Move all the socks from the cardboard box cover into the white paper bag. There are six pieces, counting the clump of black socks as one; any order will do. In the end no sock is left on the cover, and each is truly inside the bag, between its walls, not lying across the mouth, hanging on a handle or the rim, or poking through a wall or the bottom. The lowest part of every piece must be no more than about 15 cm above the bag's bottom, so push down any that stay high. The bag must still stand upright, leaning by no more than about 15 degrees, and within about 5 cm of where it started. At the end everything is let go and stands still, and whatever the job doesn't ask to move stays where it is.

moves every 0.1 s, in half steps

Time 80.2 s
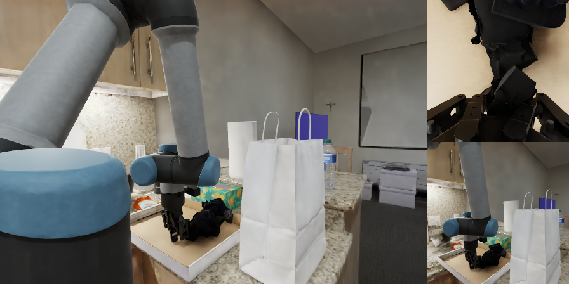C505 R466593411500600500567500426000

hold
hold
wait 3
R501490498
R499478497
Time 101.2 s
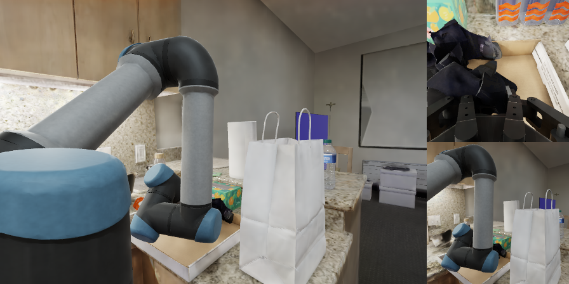C505 R498586427552571548569499427030

R480456477
R481458480
R491474489
R497486495
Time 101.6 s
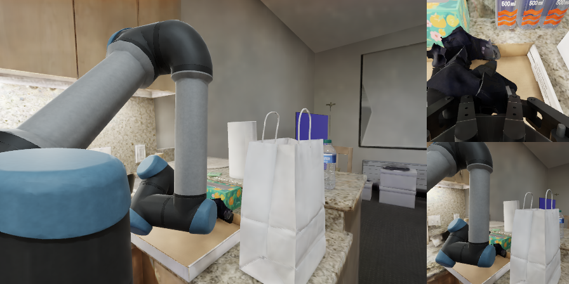C505 R495580424552571548569499427030

R503496499
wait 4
R494478494489492503490
R486458485478484504490
R475424473460468508490
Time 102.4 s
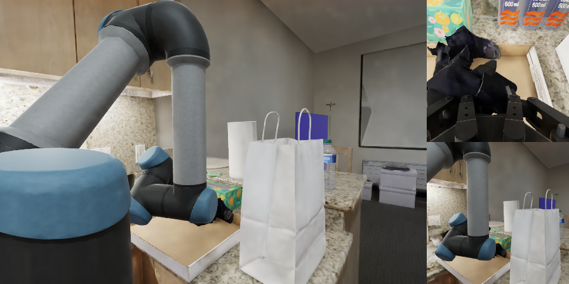C505 R493576422547576545573494432030

R468408467451460510490
R465390464446452512490
R466390467447450515490
R468384467451446516490
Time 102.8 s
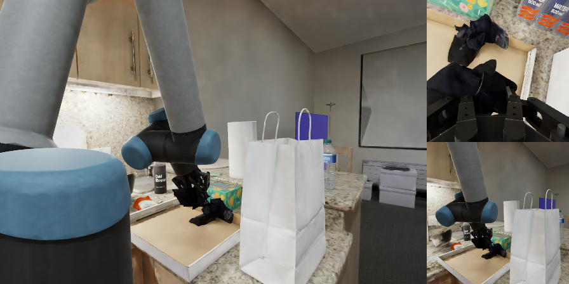C505 R487558416529591528590483460030

R470380470455442515490
R470366470462436515490
R471356472464430516490
R472350475467428517490
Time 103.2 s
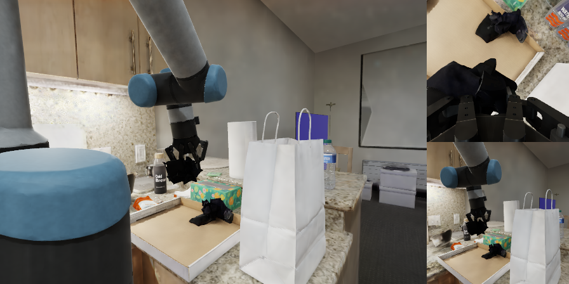C505 R481534410512599511599488504030

R474354477471428518490
R480384483481444515490
R487412488486458512490
R495458496494480506490
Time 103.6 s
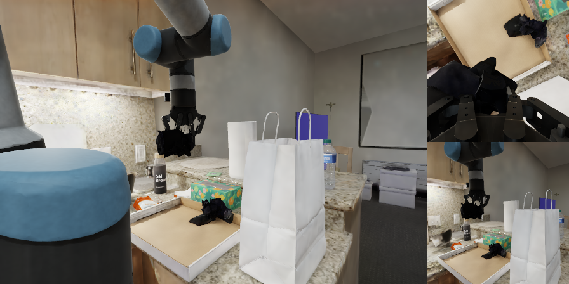C505 R478516406501600501594498535030

R498480499497490503490
hold
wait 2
R515482498500498500490
R529464494499494497490
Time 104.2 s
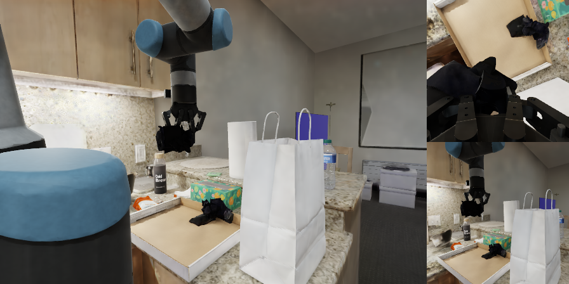C505 R479512406500600500592500540030

R559426487497488495490
R577404480494484494490
R597384478494482494490
R599382476492482493490
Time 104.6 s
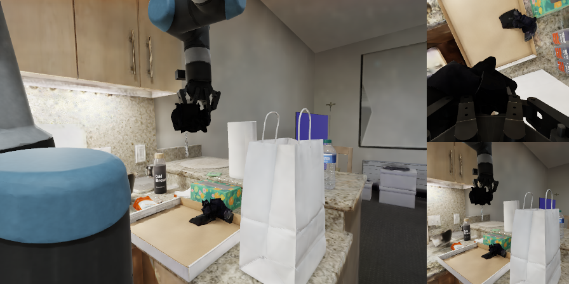C505 R493496402504600496588499548030

R599378476494482494490
R599378476492482493490
R608390475492482493490
R618400472492482493490
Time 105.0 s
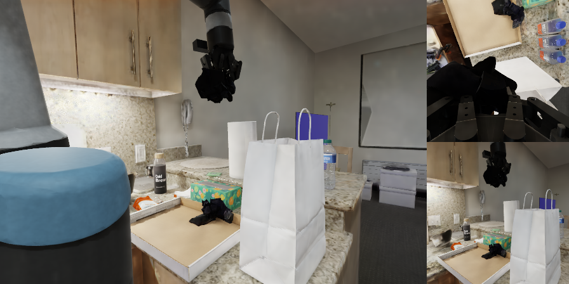C505 R511475398509599492581498558030

R633424468491482495490
R640442466491480495490
R649468467490480497490
R649480465491480495490
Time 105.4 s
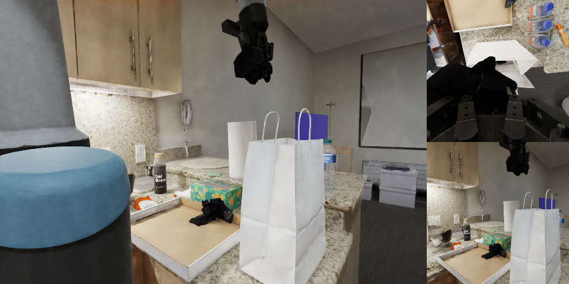C505 R536465392513598488574499568030

R627504470492486498490
R604522476492490498490
R557548491
R530564499
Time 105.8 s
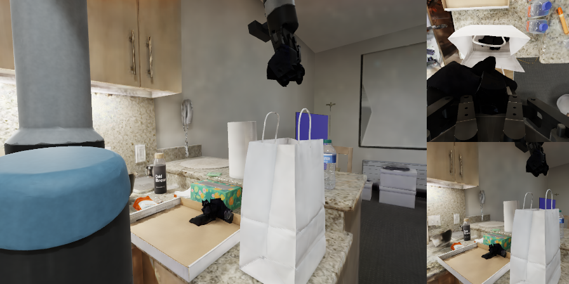C505 R552469388515598485570500572030

R503578503
R499582504
R491584510
R482584517
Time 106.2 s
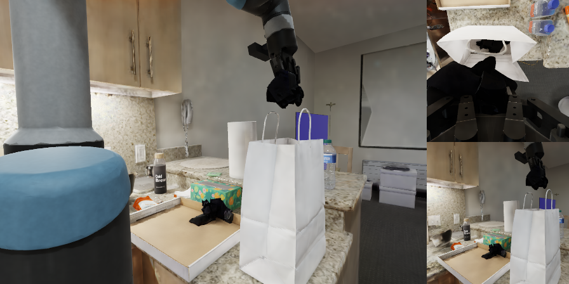C505 R552484389515598485570500572030

R488588513
R496592505
R509582492505500504490
R512572489510500509490
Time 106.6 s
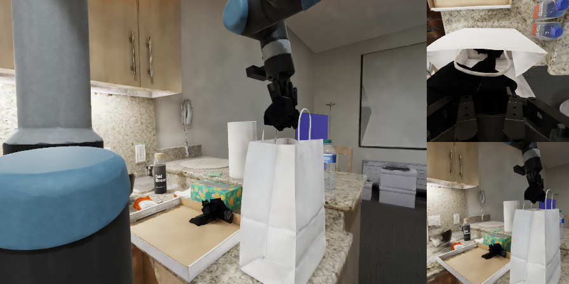C505 R551498390514598487570500572030

R509542490508500509490
R503520497
hold
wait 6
R499520497503500503490
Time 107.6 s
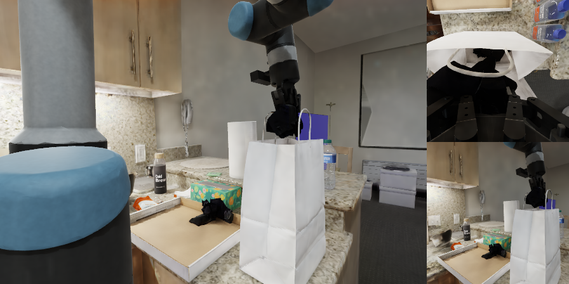C505 R552502389511599490570500572030

R500540494508500509490
R500568494511500512490
R501578498513500512490
R494586494508500507490
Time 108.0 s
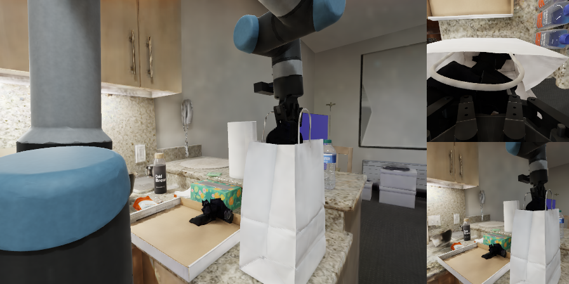C505 R552514388504600496570500572030

R490584486
R488574484
R492562485
R496534492
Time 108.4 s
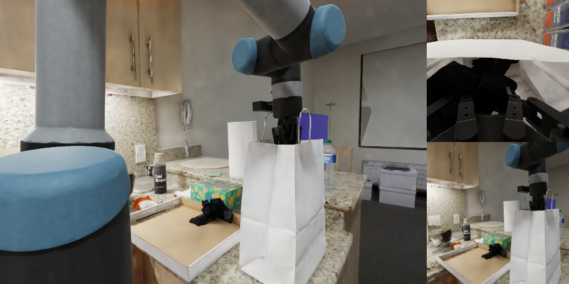C505 R550526386504600497570500572030

R499514496
hold
hold
R502498501500500500540
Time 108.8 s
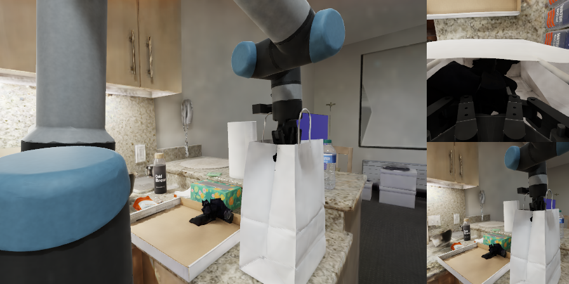C505 R550527386504600497570500572030

R502498501500500500540
R502496501500500500540
R502496501500500500540
R500496500500500500533
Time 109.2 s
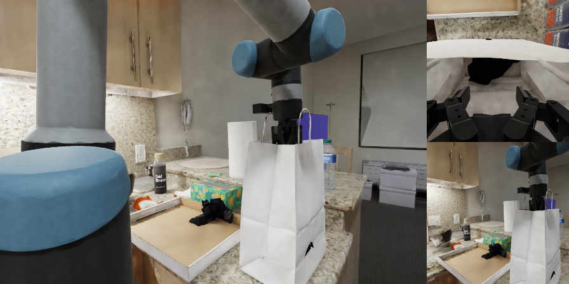C505 R550527386504600497570500572072

R500498500500500500520
R500498500500500500506
hold
hold
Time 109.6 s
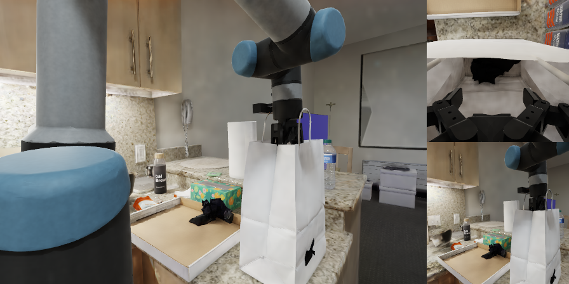C505 R550527386504600497570500572085

hold
hold
hold
hold
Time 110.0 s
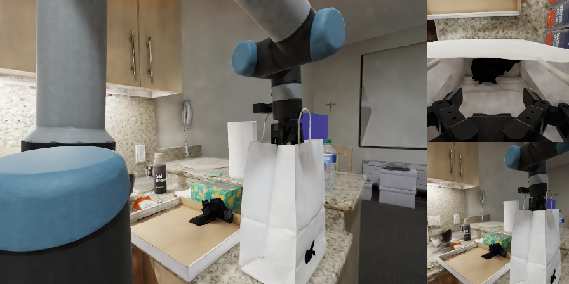C505 R550527386504600497570500572085

R500476500
R499454502
R497406503
R494376505
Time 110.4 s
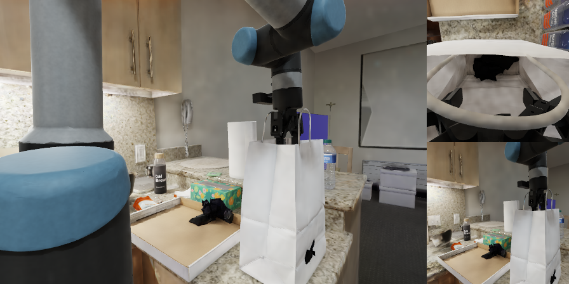C505 R549517386503600496570500572085

R494348506
R494346506
R485346514
R475350521
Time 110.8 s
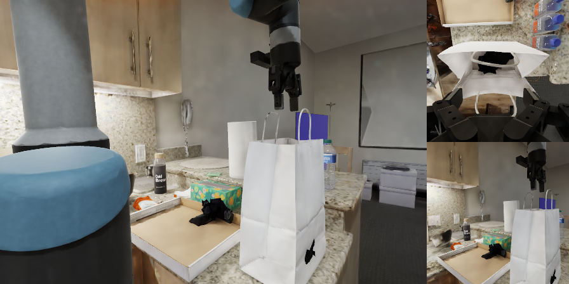C505 R548489388503600496570500572085

R437400554501520498500
R408448580503540499500
R383500600503556499500
R383512602504556501500
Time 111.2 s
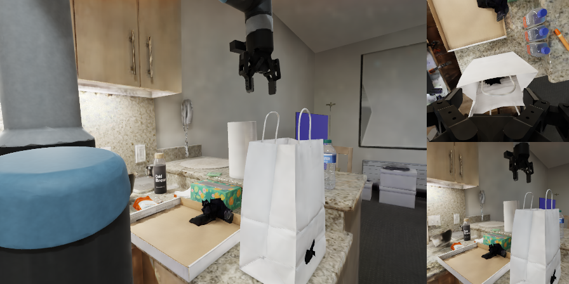C505 R532480401503600497585499553085

R388546597502556501500
R396570593504556501500
R413604578502556501500
R425622567502556501500
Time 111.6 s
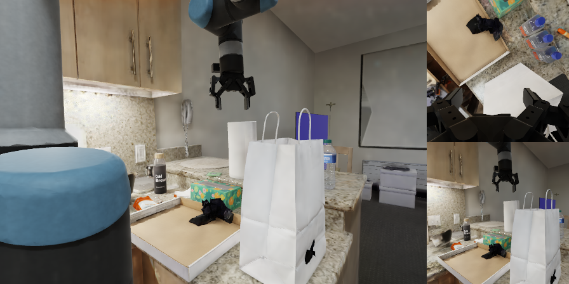C505 R514492417502600498598498521085

R436636558502556501500
R439642556502556501500
R442642553502554501500
R442644553501554503500
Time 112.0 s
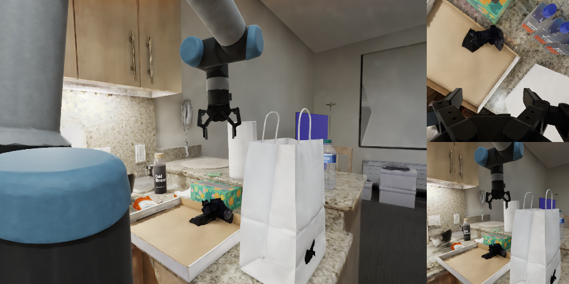C505 R504516427502600499599498486085

R440642551501554503500
R440644551501556503500
R438644550499556502500
R438644550499556502500
